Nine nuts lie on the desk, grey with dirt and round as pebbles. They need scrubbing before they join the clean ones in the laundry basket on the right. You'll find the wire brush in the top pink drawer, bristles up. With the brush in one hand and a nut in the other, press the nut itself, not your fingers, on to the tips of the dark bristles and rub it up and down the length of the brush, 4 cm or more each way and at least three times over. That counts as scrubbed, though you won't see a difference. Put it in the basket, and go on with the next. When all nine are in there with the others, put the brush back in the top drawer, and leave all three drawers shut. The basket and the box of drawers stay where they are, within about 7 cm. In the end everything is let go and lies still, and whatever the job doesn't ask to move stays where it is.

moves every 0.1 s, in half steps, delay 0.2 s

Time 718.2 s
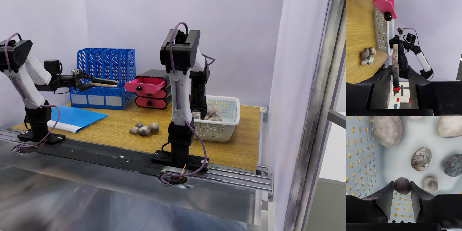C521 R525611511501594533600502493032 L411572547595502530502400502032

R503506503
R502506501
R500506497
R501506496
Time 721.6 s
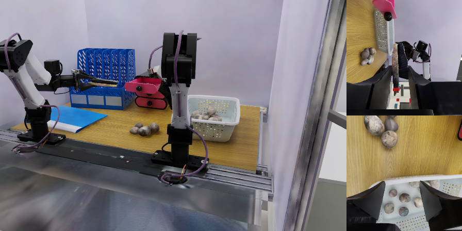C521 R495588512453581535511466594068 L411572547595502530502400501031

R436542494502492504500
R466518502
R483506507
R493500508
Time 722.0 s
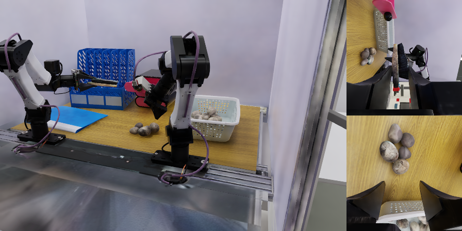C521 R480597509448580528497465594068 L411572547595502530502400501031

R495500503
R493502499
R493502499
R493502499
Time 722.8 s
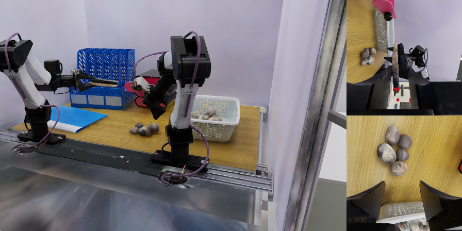C521 R479598511448579531498463593068 L411572547595502530502400501031

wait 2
R492530509487494497500
R487560521473490492500
R485586527461486487500
R484586534459484486500
R485562532470484489500
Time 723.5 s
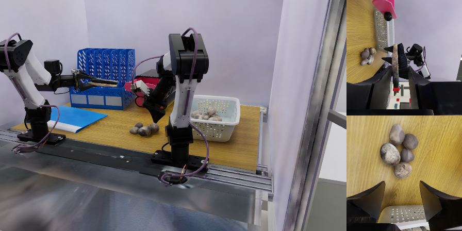C521 R479602510448582525497469595068 L411572547595502530502400501031

R488540532480486493500
R494530513483488493500
R497524500484490494500
R499508502490492496500
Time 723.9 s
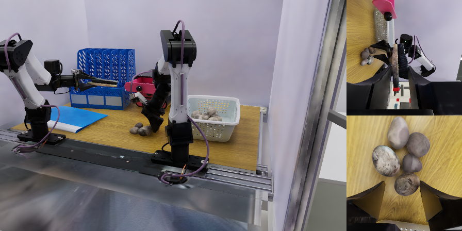C521 R477617515454589502491493599068 L411572547595502530502400501031

R499500504494494498500
R499496504496494499500
R502494501
R501494498
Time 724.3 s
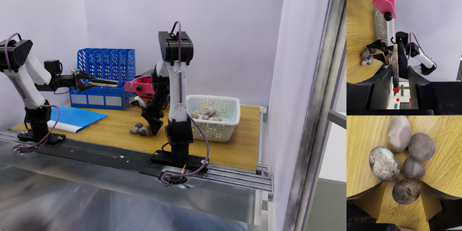C521 R476622515456589495488500599068 L411572547595502530502400501031

R503494497
R501494498
R503494500
R501496498
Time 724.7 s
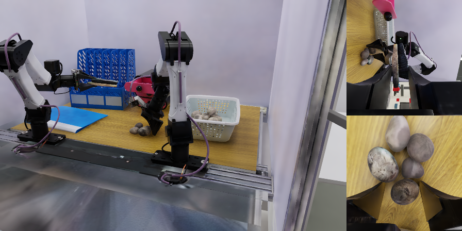C521 R476622516456589494487500599068 L411572547595502530502400501031

R501496498
hold
R500496503
R499496504
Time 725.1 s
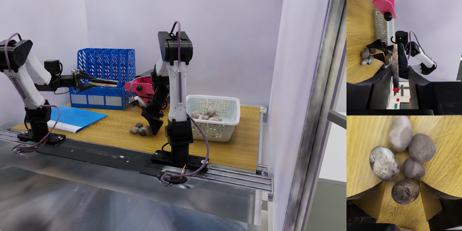C521 R476621515456590492486501599068 L411572547595502530502400501031

R499498504
hold
hold
hold
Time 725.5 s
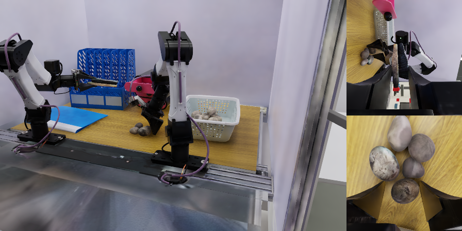C521 R476621515456590492486501599068 L411572547595502530502400501031

R499500502503502500460
R500500500503502500460
R500500500500502500460
R503500497498502499460
R502500494498502499460
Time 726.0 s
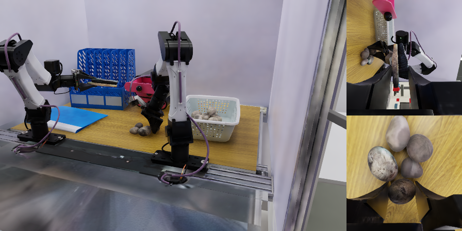C521 R476621516456589493485500599047 L411572547595502530502400501031

R501500496498502499460
R492460482493504520490
R482420466486504541490
R470364476487510563490
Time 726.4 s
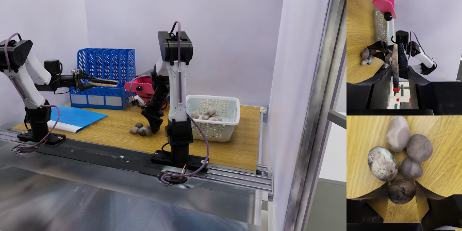C521 R476621516456589493486500599047 L411572547595502530502400501031

R466322499494516577490
R446308538502520579490
R429314554504518578490
R411330568502516576490
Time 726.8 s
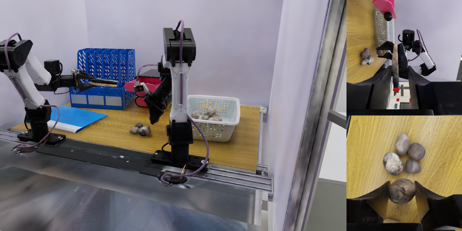C521 R474605515435576494494502600047 L411572547595502530502400501031

R405338579499516574490
R398340586501514572490
R396336598503514572490
R393332595506512572490
